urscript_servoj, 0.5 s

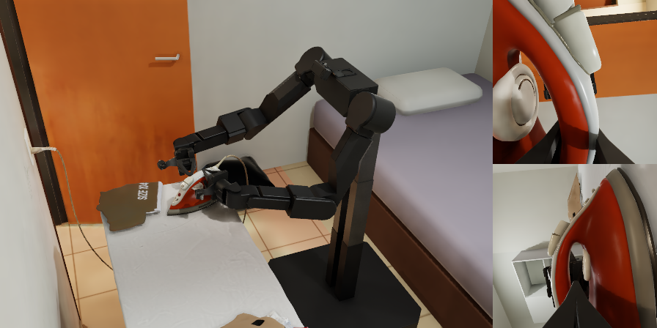R joints -46 11 27 -47 -115 -2 76, 579 -43 78, 7 100 -4, -7 -3 -100, 0. L joints 28 -2 -9 76 95 9 -61, 535 3 95, 34 -94 2, -9 -1 100, 24. Camera 918 1483 1181, -28 -77 -56, -94 34 0
servoj([-0.8108, 0.1995, 0.4684, -0.8179, -2.0122, -0.0420, 1.3180]) # right
rq_move(255) # right
servoj([0.4873, -0.0313, -0.1641, 1.3320, 1.6498, 0.1493, -1.0677]) # left
rq_move(193) # left

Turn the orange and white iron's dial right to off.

servoj([-0.8103, 0.2032, 0.4636, -0.8094, -2.0151, -0.0312, 1.3197]) # right
servoj([0.4733, -0.0286, -0.1766, 1.3309, 1.6467, 0.1607, -1.0740]) # left
rq_move(255) # left
